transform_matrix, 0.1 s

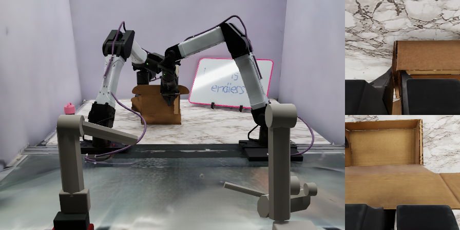R 256 53 118, 69 -2 -73, -5 -100 -1, 0. L 353 180 35, 3 0 -100, -3 -100 0, 7. Camera -1078 50 461, 96 -1 -29, -1 -100 0
right matrix: 0.724 -0.048 0.688 0.256 -0.044 -0.999 -0.024 0.053 0.688 -0.013 -0.726 0.118; gripper: 0.000
left matrix: 0.999 -0.031 0.030 0.353 -0.031 -1.000 0.000 0.180 0.030 -0.001 -1.000 0.035; gripper: 0.007

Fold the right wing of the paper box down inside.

right matrix: 0.719 -0.047 0.694 0.245 -0.035 -0.999 -0.031 0.030 0.695 -0.002 -0.719 0.126
left matrix: 0.999 -0.031 0.033 0.352 -0.031 -1.000 0.002 0.181 0.033 -0.003 -0.999 0.033; gripper: 0.000
